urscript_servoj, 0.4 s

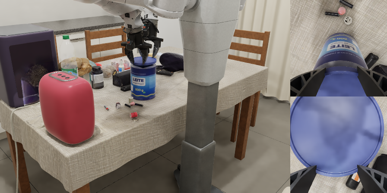R joints 15 -58 -31 -101 42 27 54, 364 -42 201, -11 22 -97, 91 41 -1, 57. L joints -16 -40 30 -128 74 -54 -18, 309 76 201, 10 -23 -97, 90 43 -1, 56. Camera -684 958 577, 67 -63 -39, -68 -73 0
servoj([0.2676, -1.0079, -0.5473, -1.7611, 0.7256, 0.4697, 0.9364]) # right
rq_move(94) # right
servoj([-0.2808, -0.6981, 0.5165, -2.2305, 1.2966, -0.9405, -0.3093]) # left
rq_move(95) # left

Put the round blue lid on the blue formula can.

servoj([0.2347, -1.0199, -0.5526, -1.7482, 0.7173, 0.4528, 0.9086]) # right
rq_move(97) # right
servoj([-0.3046, -0.7382, 0.5862, -2.2184, 1.3240, -0.8718, -0.2962]) # left
rq_move(97) # left
